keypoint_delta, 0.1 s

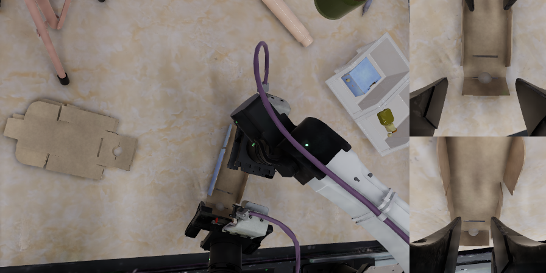R 237 649 -19, 2 100 3, 97 -1 -25, 40. L 194 648 -120, 25 63 73, 96 -5 -28, 90. Camera 703, 24 97 6, 97 -24 0

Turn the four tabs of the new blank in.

R500502501501499487492500488 L516497499486503509493492502
